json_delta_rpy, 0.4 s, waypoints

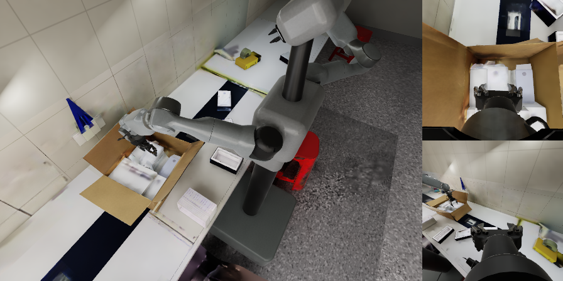R 305 -571 503, 72 38 -58, 49 -87 2, 89. L 589 283 120, 1 -17 -99, -99 -10 0, 82. Camera -89 692 1163, 33 -51 -79, -84 -54 0

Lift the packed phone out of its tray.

{"left": {"position": {"x": -1.1, "y": 1.7, "z": 20.0}, "rotation": {"roll": 0.0, "pitch": 0.0, "yaw": 0.1}, "grip": 0.93}}
